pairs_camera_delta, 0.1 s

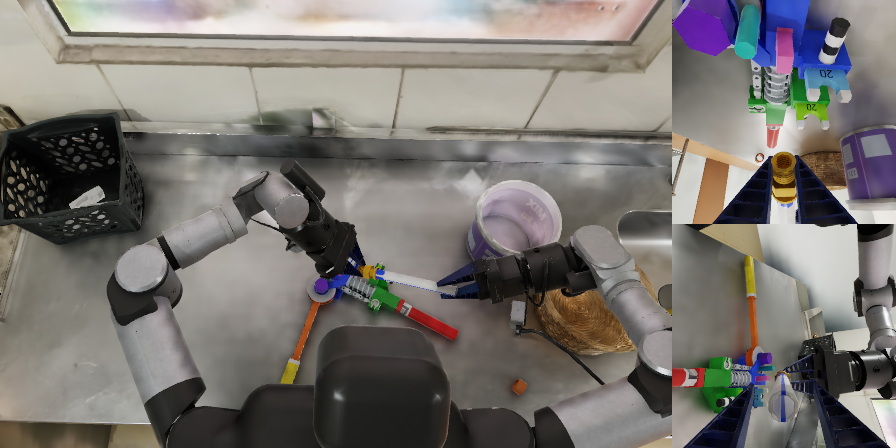R 214 132 1022, -94 31 15, -31 -55 -78, 51. L 53 98 1109, 53 52 67, 37 -85 37, 20. Camera 1181, 1 -40 -92

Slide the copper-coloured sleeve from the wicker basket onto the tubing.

R: position x=+19 y=+21 z=-15 rotation rx=-0.5 ry=+0.6 rz=-2.6 grip=+1 | L: position x=+0 y=+0 z=+0 rotation rx=+0.0 ry=-0.1 rz=-0.1 grip=-20
